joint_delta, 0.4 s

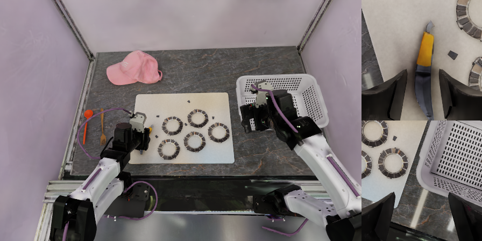R joints 24 64 58 -40 0 0, 269 -175 195, 63 31 -71, 44 -90 0, 81. L joints -5 46 9 -4 5 3, 228 269 29, 74 -16 -65, -19 -98 3, 46. Camera -133 5 945, 44 10 -89, 11 -99 -6

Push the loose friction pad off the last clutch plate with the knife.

R500500500500500500501 L519599697374472487536
